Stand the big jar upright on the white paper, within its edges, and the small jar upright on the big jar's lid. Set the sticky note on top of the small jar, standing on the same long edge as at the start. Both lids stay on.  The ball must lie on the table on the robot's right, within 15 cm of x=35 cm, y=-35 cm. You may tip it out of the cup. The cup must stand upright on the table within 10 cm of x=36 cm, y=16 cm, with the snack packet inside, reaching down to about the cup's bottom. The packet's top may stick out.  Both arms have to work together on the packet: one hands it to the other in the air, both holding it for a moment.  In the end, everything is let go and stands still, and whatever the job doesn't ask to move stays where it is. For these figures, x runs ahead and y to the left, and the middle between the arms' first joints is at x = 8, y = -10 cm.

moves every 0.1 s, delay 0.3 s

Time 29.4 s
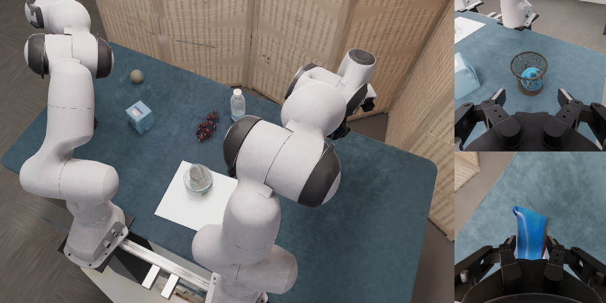C559 R580762422500600500526500404050e519650332 L356782482507567426400501491085e391688432

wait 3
L502511492
L505523484
L506532476
L507532474e497487493
L505525476e493486492
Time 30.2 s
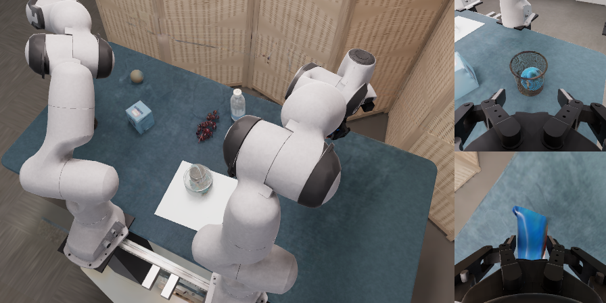C559 R580762422500600500526500404050e519650332 L356786479507566425400500491085e392687431

L503520478
L501514483
L503511488
L502506492
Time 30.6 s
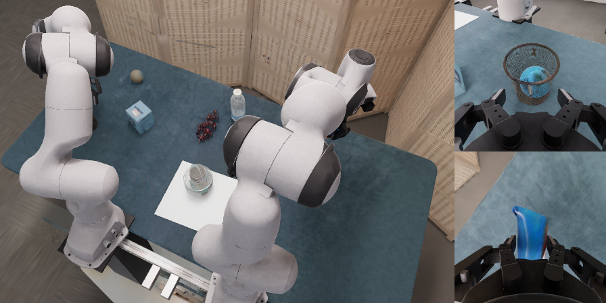C559 R580762422500600500526500404050e519650332 L358797470507566426400500491085e392684429

L501504494e490494496
L501501497e490494496
hold
hold
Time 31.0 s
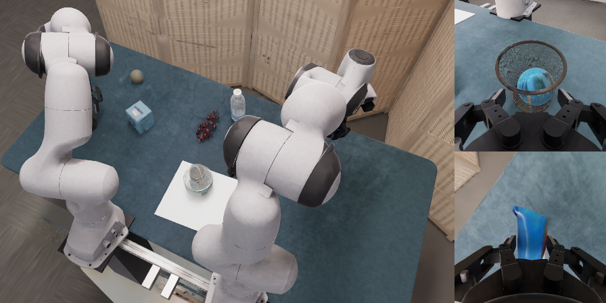C559 R580762422500600500526500404050e519650332 L358802465506566426400500491085e392683429

hold
hold
hold
hold
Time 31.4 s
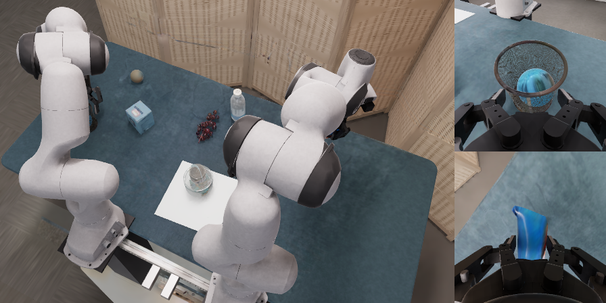C559 R580762422500600500526500404050e519650332 L359802465507567426400500491085e390682428

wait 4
L500500500500501500460
L500500500500501500460
L500500500500500500460
L500501499500500500460
L500501500500500500460
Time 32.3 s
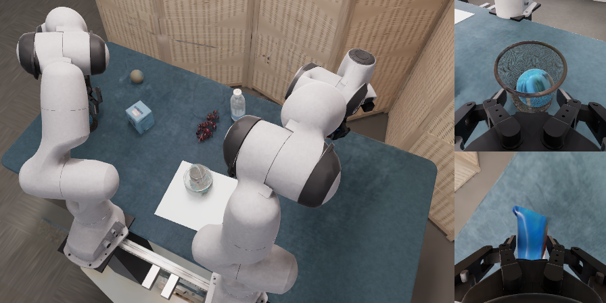C559 R580762422500600500526500404050e519650331 L359801465506567426400500492080e390682428

L500501500500500500460e492498498
L500486500e491490493
L500472500
L505455498501500500490
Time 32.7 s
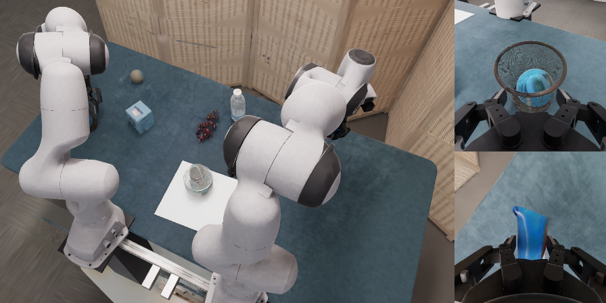C559 R580762422500600500526500404050e519650331 L359801465506567426400500492080e389680427

L511452497502500500490
L521454493504500501490
L528456491506499502490
L537452488508499502490
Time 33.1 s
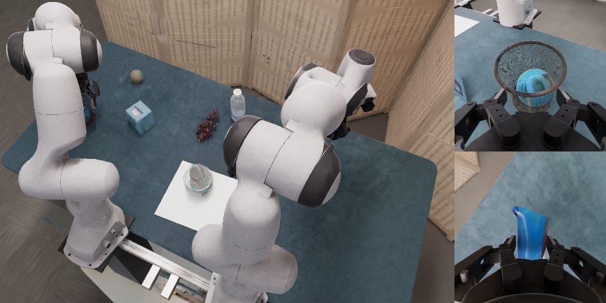C559 R580762422500600500526500404050e519650331 L361786465507568427400501491080e389672419

L540450488509498501490
L542450487510498501490
L543452487510498502490
L548457486510498502490
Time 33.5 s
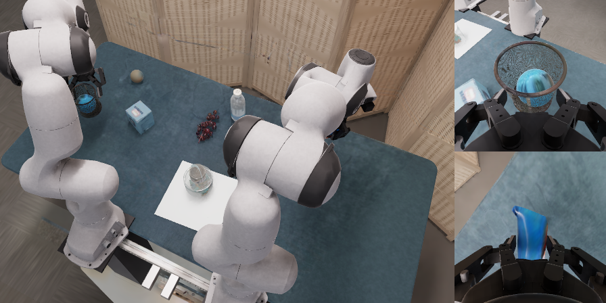C559 R580762422500600500526500404050e519650331 L373769462507575434401500489080e391660405

L551461486511497502490
L554469486512497502490
L556473484513497503490
L559480483514497503490
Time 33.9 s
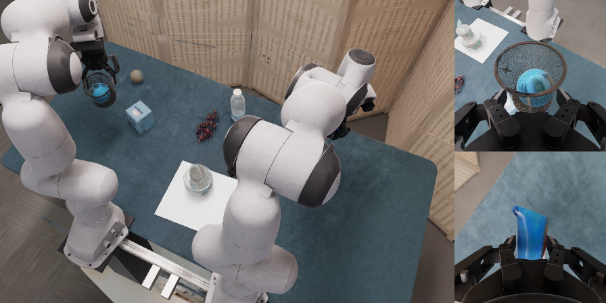C559 R580762422500600500526500404050e519650331 L395748457507586449401500485080e391649379

L561485484514497503490
L562492484514497503490
L562496484514497503490
L562501484514497503490
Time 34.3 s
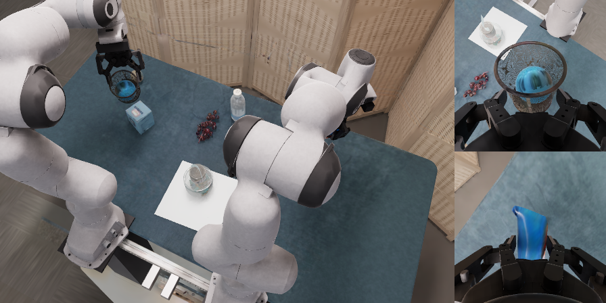C559 R580762422500600500526500404050e519650331 L420738450505595468402499481080e389646360

L562503483514497503490
L561509485514497504490
L561513485514497504490
L559520486514497504490
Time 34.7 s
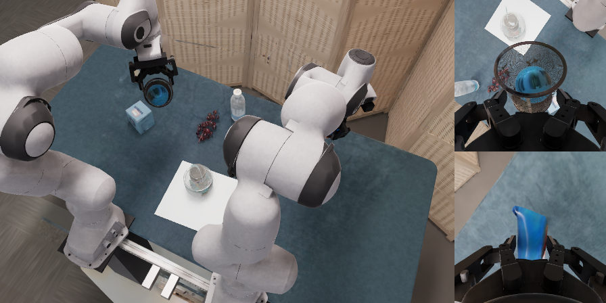C559 R580762422500600500526500404050e519650331 L447738444502599488403499477080e389647350

L558524488514497504490
L554532489513497504490
L552535489512497504490
L549541491511497503490
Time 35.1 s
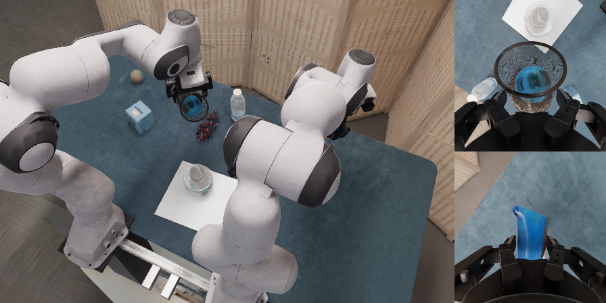C559 R580762422500600500526500404050e519650331 L473746437496600509404499473080e394647351

L547543494511497503490
L544546493511498504490
L544545493511498504490
L538538491511498504490
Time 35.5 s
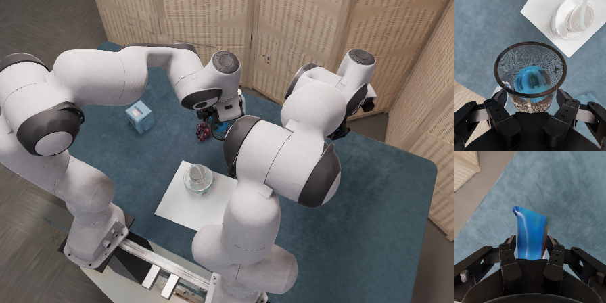C559 R580762422500600500526500404050e519650331 L493763431491597524405499469080e407648365

L531532491512498504490
L523526487514499504490
L521527482516499505490
L515525478517499506490
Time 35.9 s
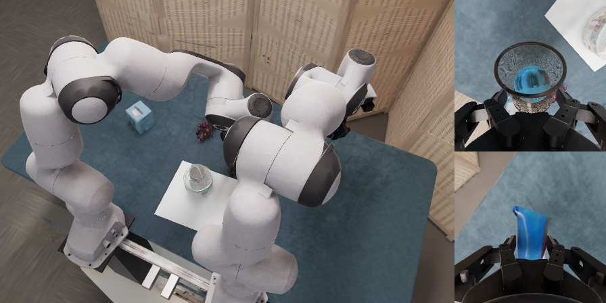C559 R580762422500600500526500404050e519650331 L508781426485591538406499466080e422656383

L514522479518500506490
L509511485516500505490
L507503491515499505490
L506495497514499504490
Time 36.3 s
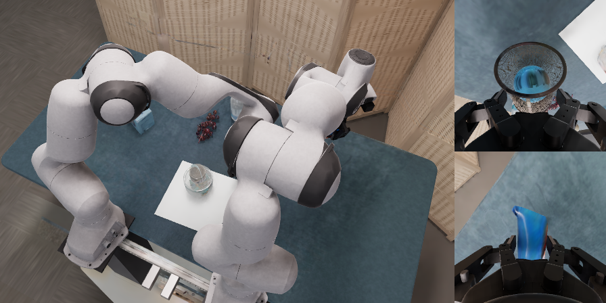C559 R580762422500600500526500404050e519650331 L515792416478579558406499466080e436665386

L506494496514500505490
L504496494513500505490
L504495495513500504490
L505494496512500503490
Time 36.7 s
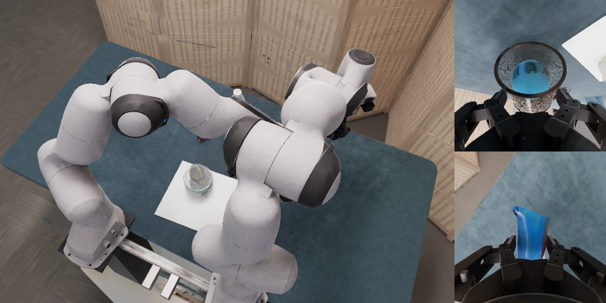C559 R580762422500600500526500404050e519650331 L516793412473564572406499466080e446671382

L505493496511500503490
L504495498507499502490
L503498501
L501499504
